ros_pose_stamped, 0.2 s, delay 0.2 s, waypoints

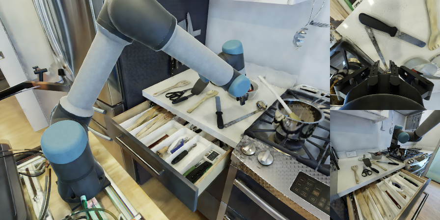R 740 -164 105, 33 -14 -93, 52 85 6, 32. Camera -70 -500 618, 56 60 -58, 72 -69 -2
pose: {position: {x: 0.7401, y: -0.1644, z: 0.1047}, orientation: {x: 0.274, y: 0.944, z: -0.019, w: 0.183}}
gripper: {position: 0.0315}

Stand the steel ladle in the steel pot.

pose: {position: {x: 0.7805, y: -0.2004, z: 0.0667}, orientation: {x: 0.111, y: 0.965, z: -0.026, w: 0.235}}
gripper: {position: 0.0314}
